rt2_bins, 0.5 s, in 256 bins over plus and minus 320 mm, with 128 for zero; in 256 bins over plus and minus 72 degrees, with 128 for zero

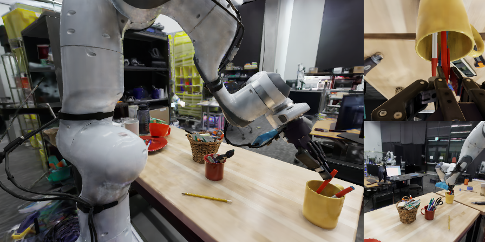R 487 -325 147, -1 -67 -74, 100 -2 0, 11. Camera -101 -386 409, 65 72 -24, 75 -67 0

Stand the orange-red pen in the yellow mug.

0 128 128 128 128 128 128 175
